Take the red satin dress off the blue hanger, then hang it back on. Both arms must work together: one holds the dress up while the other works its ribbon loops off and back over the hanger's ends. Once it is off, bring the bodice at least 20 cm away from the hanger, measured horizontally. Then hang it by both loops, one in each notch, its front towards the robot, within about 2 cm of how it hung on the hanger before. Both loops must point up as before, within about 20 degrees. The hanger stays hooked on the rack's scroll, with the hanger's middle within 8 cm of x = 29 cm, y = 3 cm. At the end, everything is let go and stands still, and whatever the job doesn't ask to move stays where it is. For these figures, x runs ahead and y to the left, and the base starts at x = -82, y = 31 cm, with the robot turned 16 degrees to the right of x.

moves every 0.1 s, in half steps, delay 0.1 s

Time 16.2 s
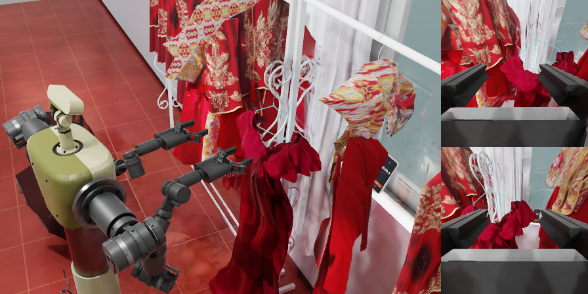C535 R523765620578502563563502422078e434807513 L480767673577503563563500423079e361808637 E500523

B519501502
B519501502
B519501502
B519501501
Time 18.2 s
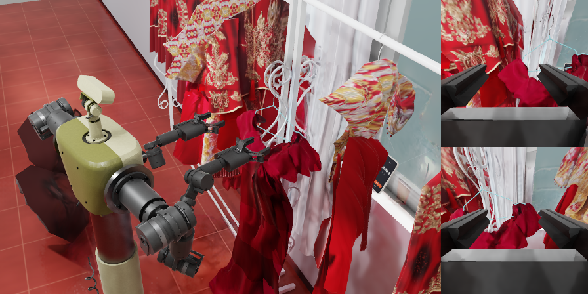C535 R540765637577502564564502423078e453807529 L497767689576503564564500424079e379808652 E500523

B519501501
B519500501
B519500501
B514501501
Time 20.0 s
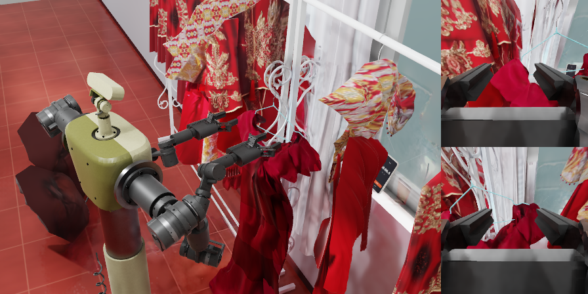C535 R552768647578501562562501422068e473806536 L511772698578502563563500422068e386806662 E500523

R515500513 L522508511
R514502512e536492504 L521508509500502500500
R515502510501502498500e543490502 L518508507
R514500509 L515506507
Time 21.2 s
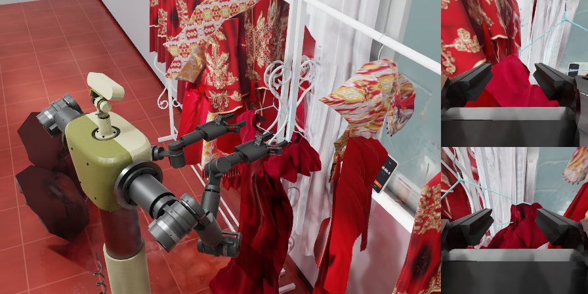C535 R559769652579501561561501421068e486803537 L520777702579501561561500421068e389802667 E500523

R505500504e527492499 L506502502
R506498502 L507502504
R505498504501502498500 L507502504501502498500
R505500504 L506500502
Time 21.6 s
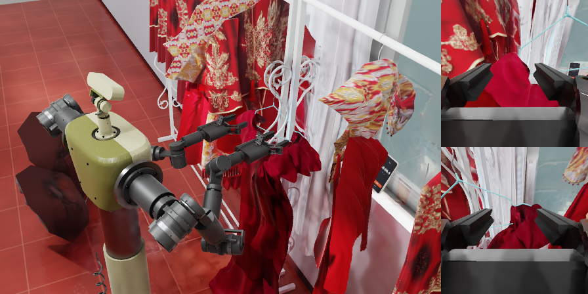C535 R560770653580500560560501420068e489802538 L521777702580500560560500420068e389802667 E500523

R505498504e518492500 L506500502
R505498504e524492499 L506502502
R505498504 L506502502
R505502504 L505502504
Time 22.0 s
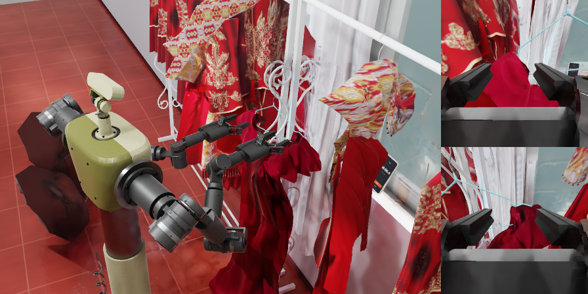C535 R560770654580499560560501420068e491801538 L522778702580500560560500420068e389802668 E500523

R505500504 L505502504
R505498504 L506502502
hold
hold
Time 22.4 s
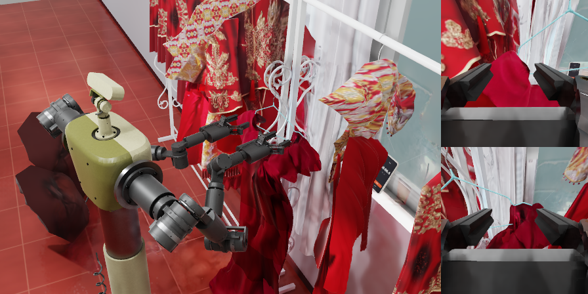C535 R561770654580500560560500420068e491800538 L523779703580500560560500420068e390801668 E500523

hold
hold
R508500506502500501460 L508496506500500500460
R517498511502500501460 L515496510500500500460
R519498511500500500467 L517494511500500500468
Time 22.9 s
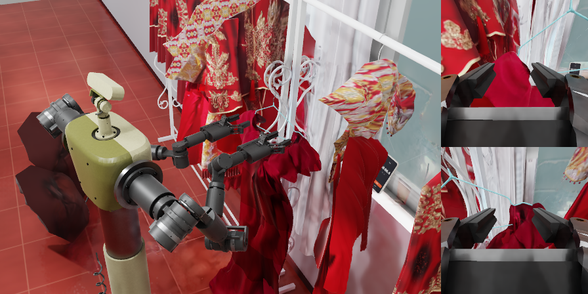C535 R563770655580500560560501420040e492800539 L525778704580500561561500420040e391800668 E500523

R517498511501498498487 L515494510500500500488
R515498510501498498505 L512496510500498500505
R514498509500500500505 L511496509
R512498507e522488502 L512496507e510484516
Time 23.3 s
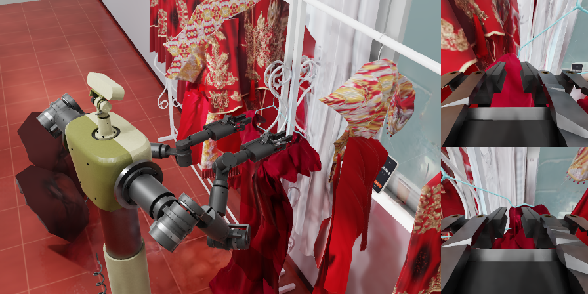C535 R566770657580499561561501420025e494798540 L527778706579500561561500421025e393798669 E500523

R512500507e523488501 L511496506e510484519
R512498507 L509494508
R508498506 L508496506
R507498504 L506498505
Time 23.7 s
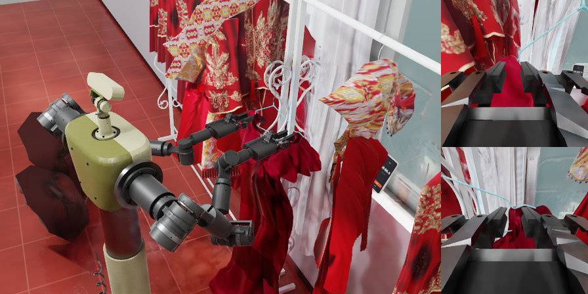C535 R568770659579499561561501421025e497796541 L530777707579500561561500421025e395795671 E500523

R509498505500498500500 L506498505
R506500505 L506496505
R507500504 L506498505
R507500504 L506498502
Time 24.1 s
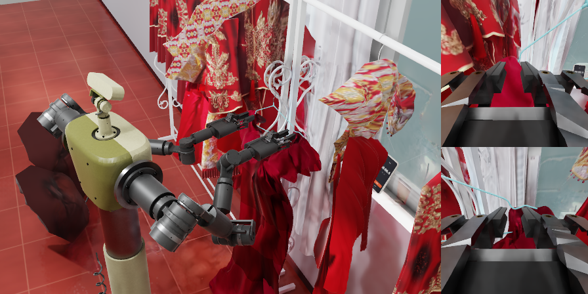C535 R570770660579499561561501421025e498795541 L531777709579500561561500421025e396795672 E500523

R505498504 L503498503
R505498504 L505498504
R505498504e513492500 L506500505
R505498504e514492499 L506500505
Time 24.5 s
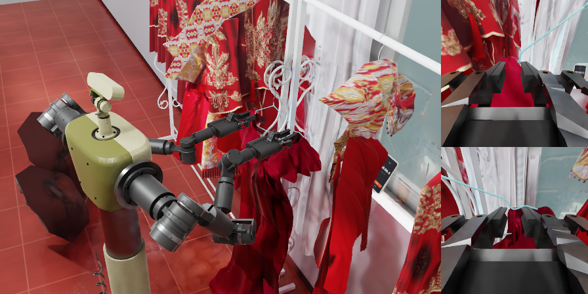C535 R570770661579499562562502421025e499795541 L532777709579500561561500421025e397794672 E500523

R506498502 L503498503
R506500502 L503498503e505488509
R505500504 L505500504e507488511
R505498504 L506498505
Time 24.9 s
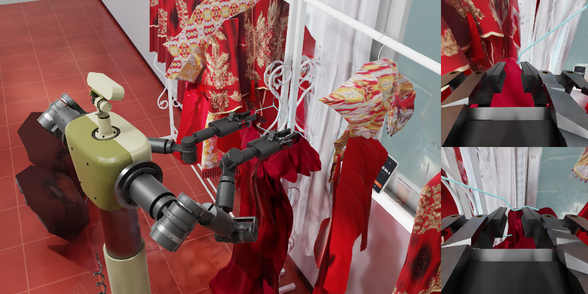C535 R572770662579499561561501421025e500794542 L533776710579500561561500421025e397793673 E500523

R505498504 L505498504
R502498501500500500475 L502498501500498500475
R500498500500500500475 L500500500500498500475
R500500500500500500484 L501500498500500500484
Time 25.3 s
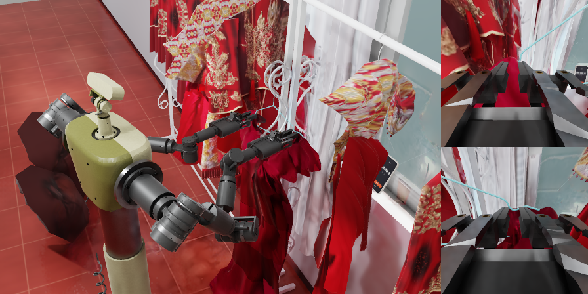C535 R572770662579499561561501421006e500793542 L533777710579500562562500421006e398792673 E500523

R500500500500500500495 L500498500500500500495
R501498498500500500495 L500498500500500500495
R500500500500500500495 L500500500500500500495
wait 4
R500488500500498497495 L497498497498500499495
R500478497501496496495 L495496493498498496495
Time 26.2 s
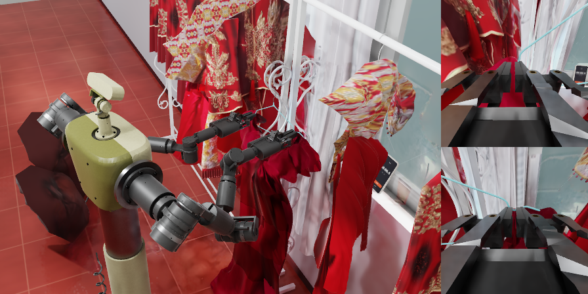C535 R572770662579500562562501421006e501793542 L533777710579500562562500421006e398792673 E500523

R500476497499498494495 L494496492
R496480499 L495496493501498496495
R496480499498498496495 L497496495
R498480499499498494495 L497496495501498496495
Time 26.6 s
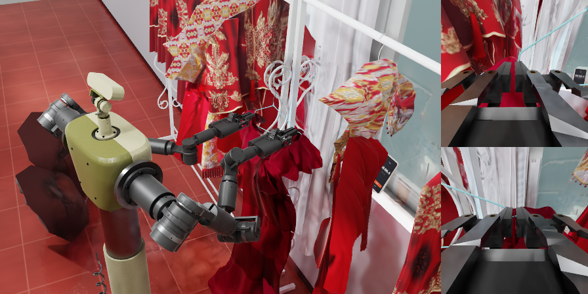C535 R572767661578498563563499422006e503793541 L532776709578498563563498422006e398793672 E500523

R498484499 L495496496
R498482499499498494495 L495492496500498497495
R497478500499498494495 L494488498498496496495
R497482500 L496488499
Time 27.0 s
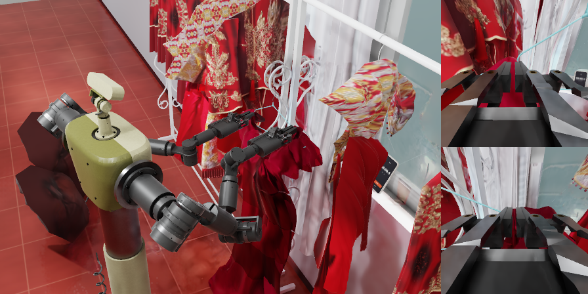C535 R571764661577496564564498423006e504793540 L531774709576496565564495424006e398793671 E500523

R498490499 L499490502498500496495
R500494500 L499492502
R500494500 L499492502
R499494502 L499492502
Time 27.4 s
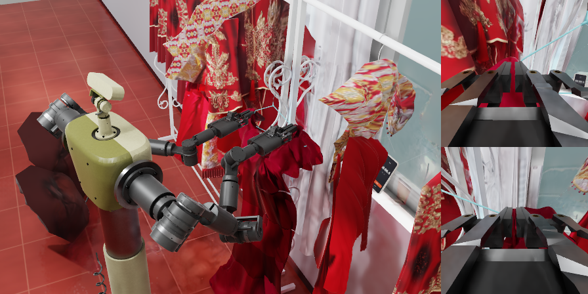C535 R571762661577495564564497423006e504792540 L530773708576495565564493424006e398793670 E500523

R499496502 L499496502498500499495
L499494502
L499492502
L500492503498500499495
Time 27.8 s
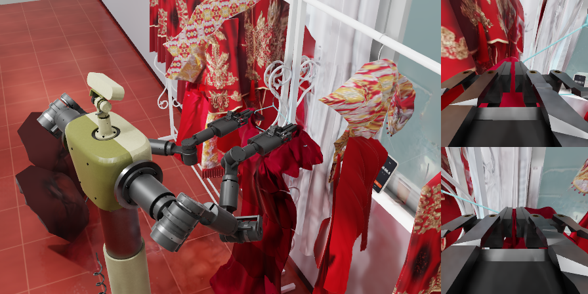C535 R571762661577495564564497423006e504792540 L530772709576495565564493424006e398793670 E500523

L499492504
L497492503498500499495
L499492502
L500492503498500499495
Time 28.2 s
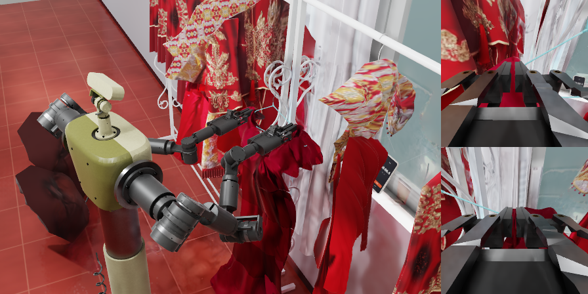C535 R571762661577495564564497423006e504792540 L530771709576496565564491424006e398793671 E500523

L500496503
hold
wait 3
R498500499 L491498508489496491495
R498500499498498499495 L483500517478494482495
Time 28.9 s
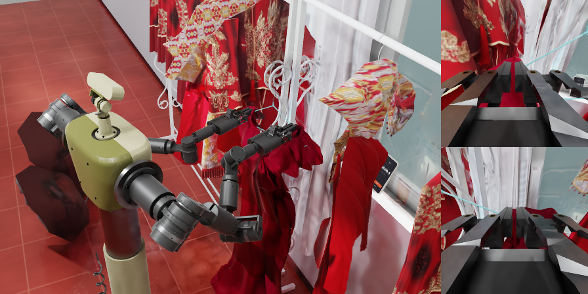C535 R571762661577495564564497423006e504792540 L529771711575496566565486425006e398793670 E500523

L488500514485496487495
L488502514485498487495
L482506519478496482495e493500512
L486506514485496487495e497496516
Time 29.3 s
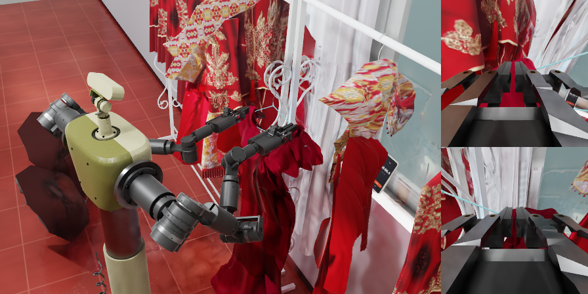C535 R571762661576495564564496423006e505792540 L526772715572497569564466431006e397794670 E500523

L490504512486498488495
L486508517478498482495
L488506514483498486495
L488508511485496487495
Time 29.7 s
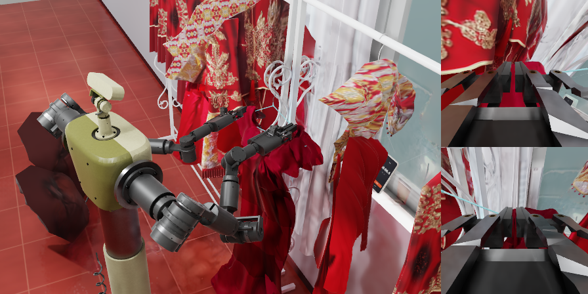C535 R571762661576495564564496424006e505792540 L523773717571498570561453436006e396795671 E500523

L484512516478496482495e495500509
L488510511485498487495e494498516
L490510512485498487495
L486514514480496483495
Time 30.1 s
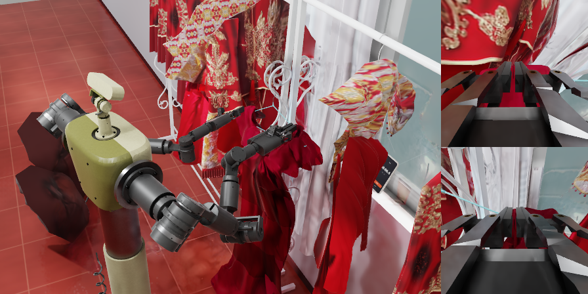C535 R571762661576495565565496424006e505792540 L520776721569500573556437446006e395796671 E500523

L490512509485496487495
L491514508485498487495
L488518511478498482495e494500510
L490514509483498486495e496496515
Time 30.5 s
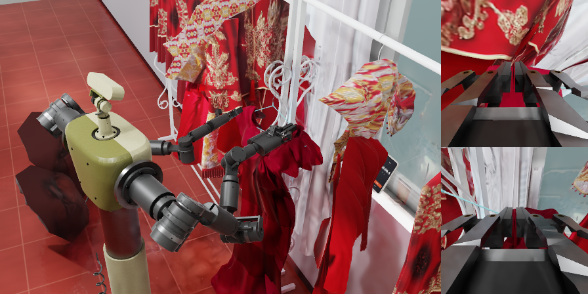C535 R571762661576495565564496424006e505792540 L518779722567502574550425456006e393797671 E500523

L491514508483496486495
L491520508480496483495
L491518508483498486495
L491518508483498486495
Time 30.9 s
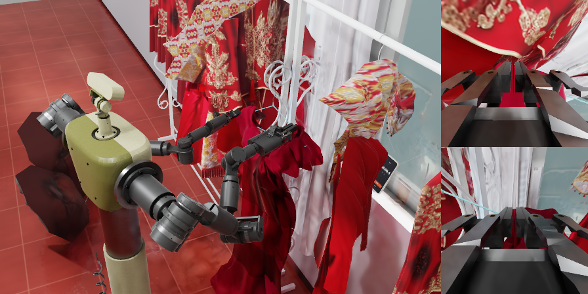C535 R571762661576495565564496424006e505792539 L516783724566504575544417466006e393798671 E500523

L491522505480496483495e495500509
L492520504483496486495e497498510
L493518505486498488495
R500500500 L493518505486498488495
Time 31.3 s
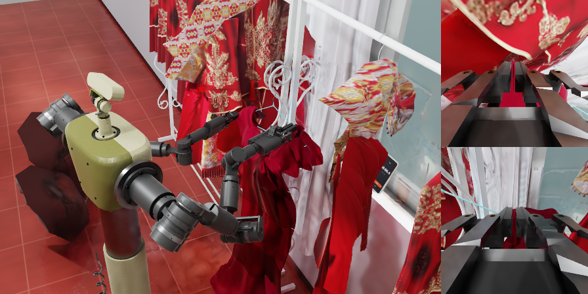C535 R571762661576495565564496424006e505792540 L514787725565507576534408480006e391799671 E500523

R500502500502502501495 L495516503488498490495
R500508500503502503495 L497510503494500495495
R501512498503502503495 L499506504
R503510500 L500502503
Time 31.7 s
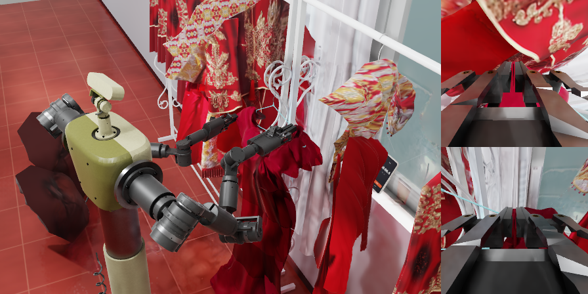C535 R571763661577495564564498423006e504793540 L513790726564508576531407483006e391799671 E500523

R503510500503500503495 L503498503502500504495
R501512498503500505495 L504494501505502507495
R501512498 L503492503506502505495
R501510498503502503495 L502494501506502505495
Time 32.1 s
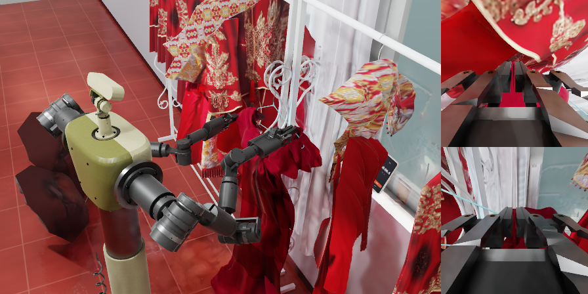C535 R571765661577495564564501423006e503794540 L514789727565508576535408480006e391799672 E500523

R501510498 L503494500506502505495
R500510500503502503495 L504494501505502504495
R501506498 L503496500
R501504498 L502496501502500501495
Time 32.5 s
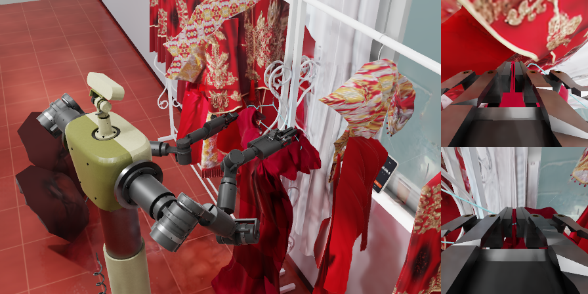C535 R572767661578495563563503422006e501794540 L514788727565507575538410476006e391798673 E500523

R501506498 L503494500505500504495
R500506500502500504495 L503494500505502504495
R502508501 L503494500505502504495
R501508498503502503495 L503494500505502504495
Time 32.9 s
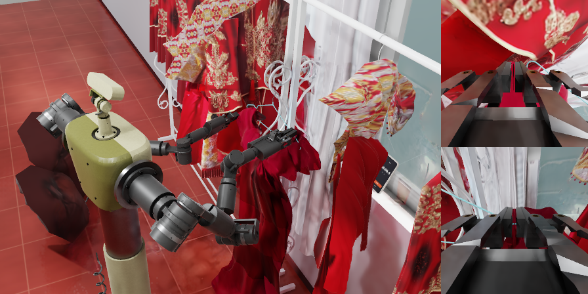C535 R572768661578496563563505422006e501795540 L515787727566507575540413473006e391798674 E500523

R501508498 L503494500505502504495
R500508500 L504494501505500504495
R501508498502500501495 L504494501505500504495
R501508498502502504495 L503492500506502505495e500492513
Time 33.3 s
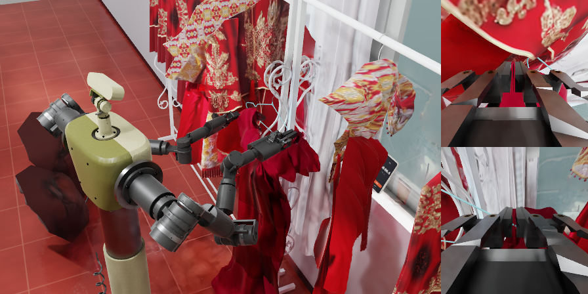C535 R572770661578496562562506422006e500795540 L516787727566506575543415469006e391797675 E500523

R500506500 L503494500
L502496501
hold
hold
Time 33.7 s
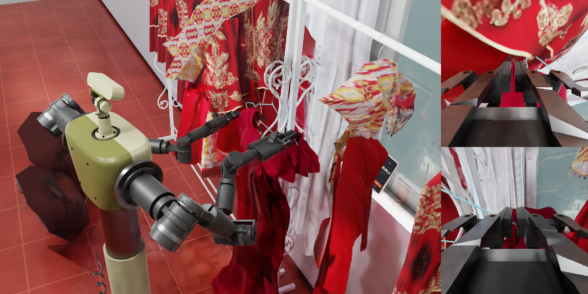C535 R572770660579496561561510421006e498796540 L516786727567506574544416467006e391796677 E500523

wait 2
R505502488512504507495 L500500500500502500495
R509504476523508516495 L500500503501504498495
R507504482517506514495
R505504481517506514495 L502500501498504499495
R506506477521508515495 L503500503
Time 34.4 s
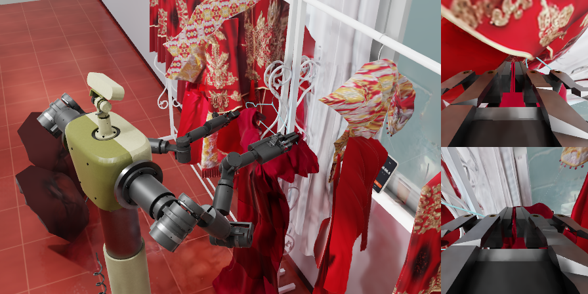C535 R574771656582497557556525421006e495797541 L516786728568505573543416466006e390797678 E500523

R504506483517506511495
R503506481515504513495e495504496 L500500503500504500495
R505508475522506518495e495504496
R504506483518506513495
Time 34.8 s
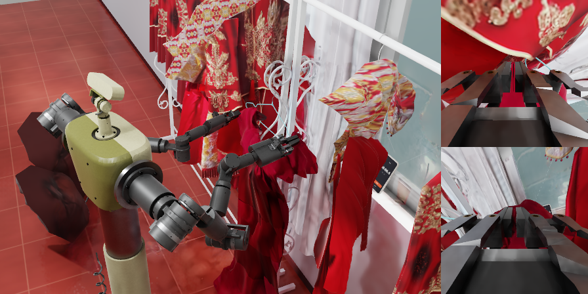C535 R575773651585498552548542423006e491799541 L516786728570505571541416466006e389797679 E500523

R504510483517506511495 L500500503502502501495
R505514478523506516495
R504510485518504513495
R506512487517504511495e505502494
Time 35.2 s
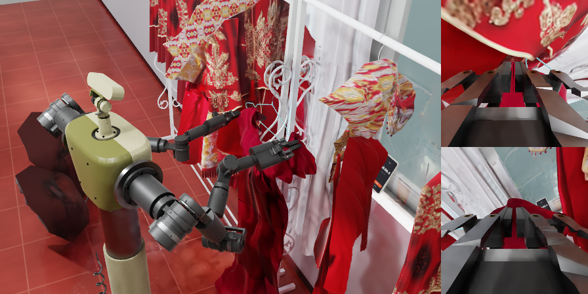C535 R576775647588499548540558429006e489800540 L516786729570505571542416465006e388797679 E500523

R507516482521504515495e508502491
R506514487515502513495
R507516488517502514495
R509520486523504516495
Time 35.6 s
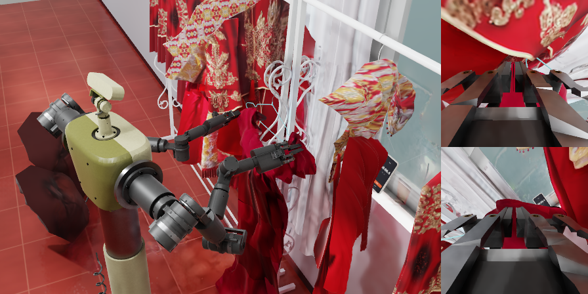C535 R578778645588501547533569436006e489801539 L516786729570505571542416465006e388797680 E500523

R506516489518504513495
R503518490518502513495e505502494
R506522487523504516495e508504491 L500498500
R505518491518504513495 L501498498502500501495
